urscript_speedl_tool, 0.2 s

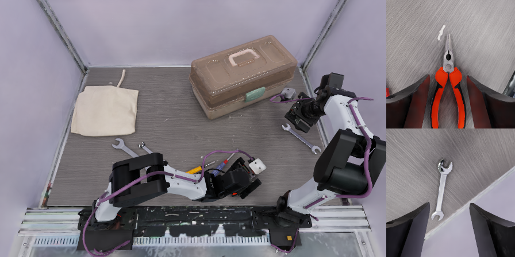R 415 745 459, -12 91 40, 58 -27 77, 66. L 192 837 254, 72 53 45, 54 -1 -84, 61. Camera 864, -1 87 49, 100 1 0

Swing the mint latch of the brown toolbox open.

speedl(in_tool([0.184, 0.003, -0.012, -0.58, 0.38, -0.85]), a=5) # right
rq_move(69) # right
speedl(in_tool([0.072, -0.049, -0.111, 0.12, -0.08, -0.01]), a=5) # left
rq_move(83) # left
